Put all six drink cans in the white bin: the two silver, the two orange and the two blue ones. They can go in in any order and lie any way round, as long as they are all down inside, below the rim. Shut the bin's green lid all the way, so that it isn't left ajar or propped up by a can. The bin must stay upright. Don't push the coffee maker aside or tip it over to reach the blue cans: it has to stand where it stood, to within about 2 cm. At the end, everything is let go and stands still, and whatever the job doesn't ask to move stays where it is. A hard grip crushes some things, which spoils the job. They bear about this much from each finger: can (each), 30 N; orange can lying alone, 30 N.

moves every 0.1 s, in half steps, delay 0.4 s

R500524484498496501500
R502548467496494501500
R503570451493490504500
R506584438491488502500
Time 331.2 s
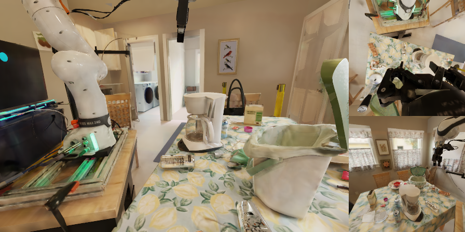C515 R506475381488596523506477597088e397408387

R505580441491488502500
R505580441491488502500
R504578439491488502500
R504580436491488502500
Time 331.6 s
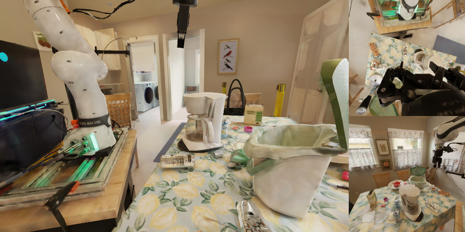C515 R506481377486597522504479598088e399407387

R505560449493492501500
R505562449493492501500
R505564446493492501500
R507574440493492501500
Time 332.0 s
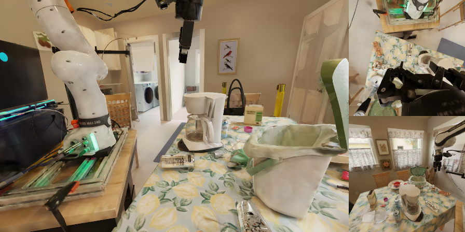C515 R506493370483597518499482598088e403407386

R505560449494494499500
R505562446494494499500
R506566445493492501500
R506572438493492501500
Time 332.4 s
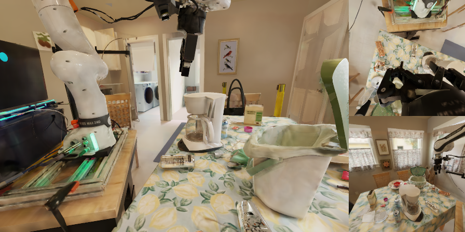C515 R507502363481597515497484599088e408407386

R505558449494492502500
R505562446494492502500
R507566442494492502500
R509574435491492502500
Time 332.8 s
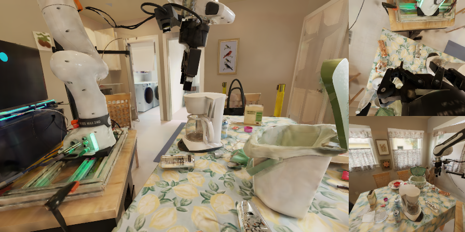C515 R507512356480597513495486599088e413407385

R505560446493492501500
R505564446493492504500
R505566444493492504500
R507574437491492502500
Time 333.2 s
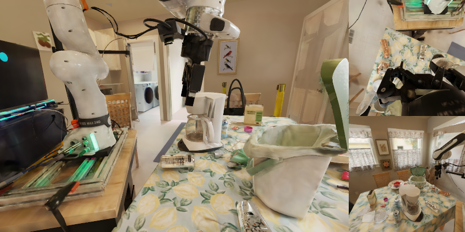C515 R508521350479597511492488599088e421407385

R506558445494492502500
R508560444493492504500
R511564441493492504500
R513570434493490504500
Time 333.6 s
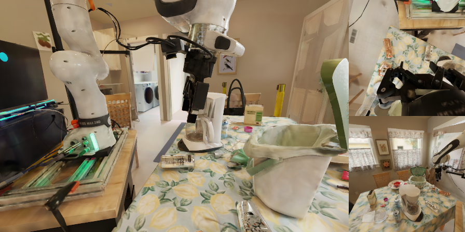C515 R508531343477597508490490599088e429408384

R514556444494492502500
R514560442494492502500
R515564440494492502500
R517572436494492502500
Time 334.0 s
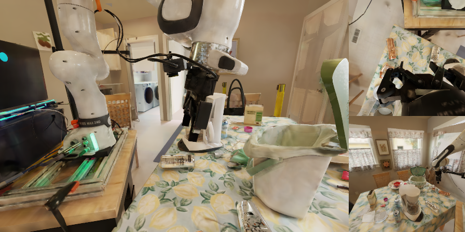C515 R507541337475597505488492599088e437411383

R516558448496494501500
R516564448497496503500
R518568446497494503500
R518576441496494501500
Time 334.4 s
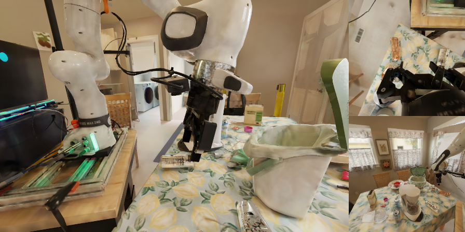C515 R507551330473596501484495599088e446414382

R519560451496494501500
R517566452496496501500
R518566456497496503500
R519564458498496501500
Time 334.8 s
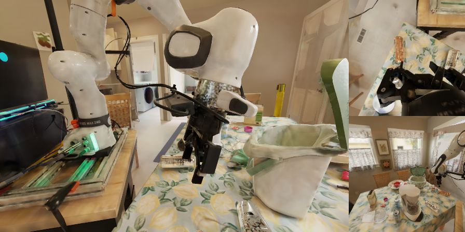C515 R507560323471596498481496598088e454420380

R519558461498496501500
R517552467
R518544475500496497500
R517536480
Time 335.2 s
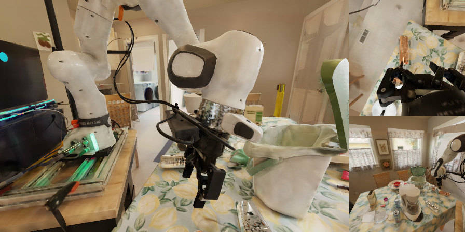C515 R507570317469595495479499598088e462426378

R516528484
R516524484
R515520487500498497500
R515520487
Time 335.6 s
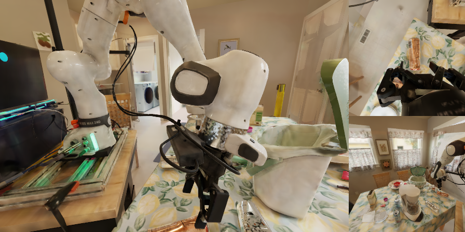C515 R507577313467594493478499598088e468431375

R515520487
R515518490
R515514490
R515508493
